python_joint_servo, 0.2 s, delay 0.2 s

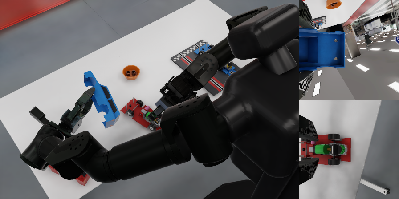R joints -65 -19 99 -106 61 -9 76, 375 81 62, 43 12 -89, -28 96 -1, 36. L joints -50 48 -65 -43 95 41 -82, 500 245 192, 34 -93 16, -35 3 94, 80. Camera -280 566 1170, 51 -36 -78, -59 -81 -1
right.servo_j([-1.141, -0.327, 1.722, -1.844, 1.069, -0.157, 1.320])
right.gripper.move(0.036)
left.servo_j([-0.864, 0.837, -1.130, -0.748, 1.657, 0.724, -1.438])
left.gripper.move(0.080)

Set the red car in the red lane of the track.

right.servo_j([-1.117, -0.285, 1.746, -1.724, 1.101, -0.160, 1.245])
left.gripper.move(0.068)
